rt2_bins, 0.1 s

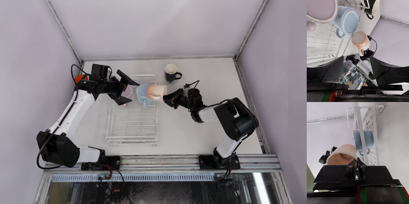R 323 -26 146, 58 78 -22, -18 -14 -97, 4. L 293 124 256, 43 -60 -67, 48 -48 73, 88. Camera -180 -4 953, 51 3 -86, 0 -100 -4

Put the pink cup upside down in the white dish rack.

0 128 128 131 129 126 128 255 129 125 132 116 136 129 0
